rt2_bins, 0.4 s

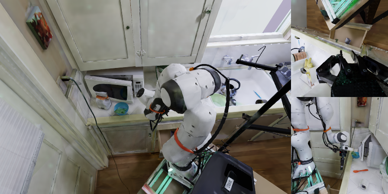R 261 -216 64, -38 -38 -84, 42 75 -52, 38. Camera -25 336 1051, 41 -47 -78, -75 -66 0

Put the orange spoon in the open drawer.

0 164 118 133 145 106 130 145
